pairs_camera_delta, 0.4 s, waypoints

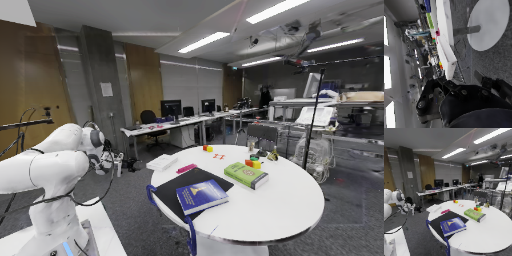R -453 337 1247, 96 17 24, -24 91 34, 86. Camera 587, -5 -98 -21

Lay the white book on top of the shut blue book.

position x=+14 y=-8 z=+3 rotation rx=+0.3 ry=+0.0 rz=-1.8 grip=-1
